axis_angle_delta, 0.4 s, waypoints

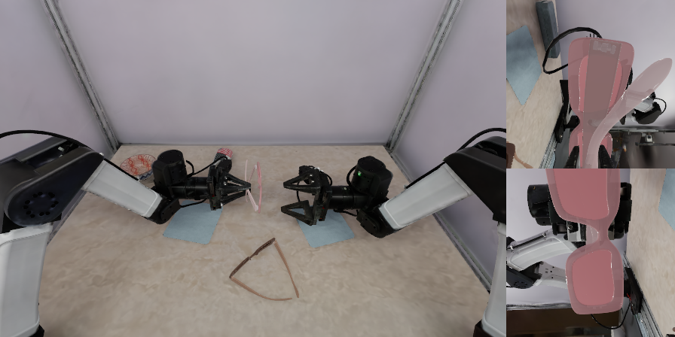R 306 -78 157, 1 100 -1, -2 -1 -100, 79. L 344 23 150, 0 -100 -1, 3 -1 100, 11. Camera -87 3 579, 76 0 -64, 0 -100 0

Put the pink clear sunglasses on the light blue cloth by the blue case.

right position: 0.1 0.2 0.0; rotation: -0.06 -0.98 -0.19 0.4; gripper: 7.8
left position: 0.1 -0.1 0.2; rotation: -0.15 -0.97 0.21 0.5; gripper: 0.5
